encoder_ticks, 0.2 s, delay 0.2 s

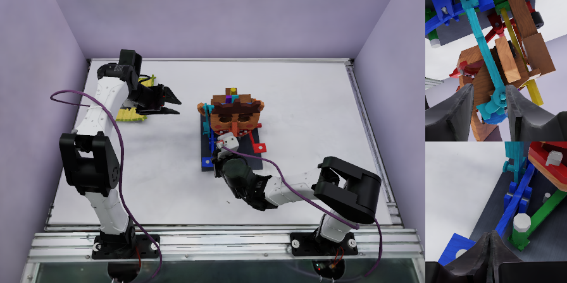R joints 64 97 37 42 37 13, 269 32 96, 87 42 -25, 42 -91 -4, 0. L joints -6 104 96 -64 29 -87, 387 155 194, 21 -51 -84, 94 -13 31, 29. Camera -164 54 954, 49 -2 -87, -2 -100 1
2778,3146,2468,2527,2474,2197,0,1985,3233,3142,1317,2380,1057,29

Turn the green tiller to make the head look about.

2787,3190,2516,2481,2582,2225,0,1985,3233,3142,1317,2380,1057,29
